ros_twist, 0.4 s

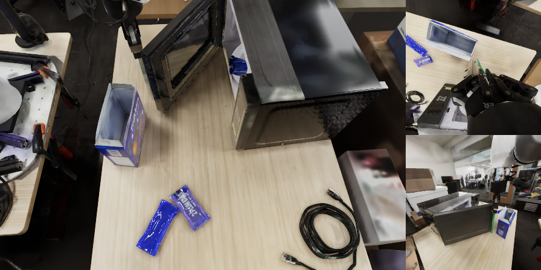R 421 34 233, -1 -1 -100, -26 97 0, 16. Camera 555 -446 705, 3 45 -89, 100 -6 0

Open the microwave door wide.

twist: {linear: {x: -0.080, y: 0.090, z: -0.001}, angular: {x: 0.03, y: -0.10, z: -0.06}}
gripper: {position: 0.000}
